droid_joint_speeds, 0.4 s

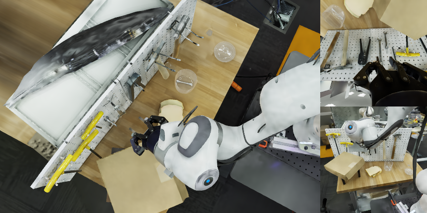R joints -18 19 57 -122 -83 134 107, 577 321 326, 70 -14 -70, 21 98 1, 42. Camera 461 383 1410, 7 -14 -99, -88 -48 0

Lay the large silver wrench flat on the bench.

[0.21, 0.40, -0.28, 0.25, -0.35, -0.07, 0.09, 0.52]
